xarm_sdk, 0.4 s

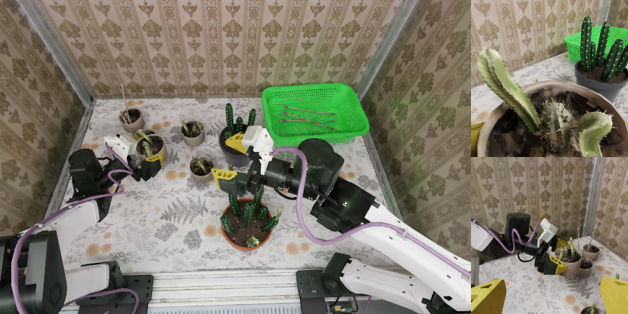R 196 -5 385, 41 91 -8, 91 -41 2, 69. L 350 216 196, 74 -66 -14, -66 -75 2, 82. Camera -91 -12 840, 54 -3 -84, -3 -100 2
right.set_servo_cartesian([196.3, -4.8, 384.5, 168.8, -85.1, 77.2])
right.set_gripper_position(628)
left.set_servo_cartesian([350.3, 216.3, 195.6, 171.3, -81.6, -33.0])
left.set_gripper_position(750)

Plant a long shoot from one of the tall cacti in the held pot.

right.set_servo_cartesian([189.0, -8.5, 392.7, 172.9, -87.3, 73.7])
right.set_gripper_position(637)
left.set_servo_cartesian([366.3, 277.1, 187.8, 186.1, -84.2, -33.1])
left.set_gripper_position(650)
